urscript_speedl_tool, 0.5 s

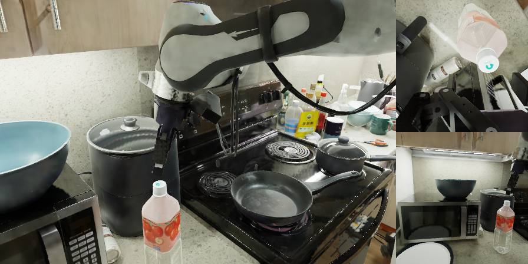R -87 322 577, -21 98 2, -2 1 -100, 71. Camera 619, 0 39 92, 100 0 0

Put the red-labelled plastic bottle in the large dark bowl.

speedl(in_tool([0.011, 0.025, 0.001, -0.05, 0.07, -0.09]), a=5)
rq_move(52)
